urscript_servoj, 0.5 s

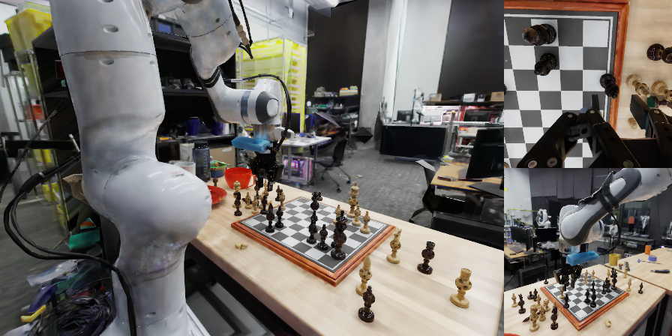R joints 11 -6 11 -136 3 132 18, 451 181 122, 0 2 -100, -3 100 2, 38. Camera -109 -381 387, 65 72 -24, 75 -67 0
servoj([0.1847, -0.1078, 0.1868, -2.3820, 0.0553, 2.2996, 0.3085])
rq_move(139)

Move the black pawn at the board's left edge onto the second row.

servoj([0.1895, -0.0677, 0.2036, -2.3708, 0.0099, 2.3285, 0.3705])
rq_move(140)
